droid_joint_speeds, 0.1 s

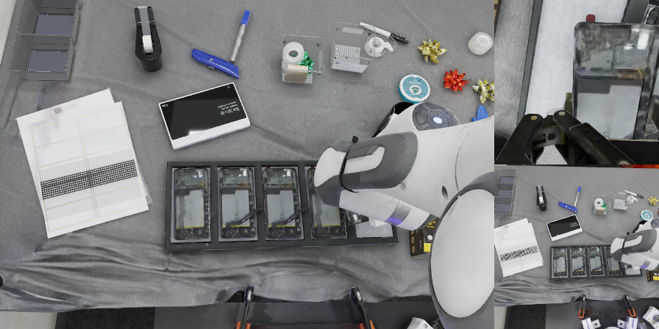R joints -15 16 1 -151 4 168 -34, 413 -110 66, 2 1 -100, -24 97 0, 76. Camera 154 182 899, 35 -7 -93, -1 -100 7

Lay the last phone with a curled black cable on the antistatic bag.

[0.22, -0.03, 0.12, -0.06, -0.09, 0.05, 0.05, 0.59]
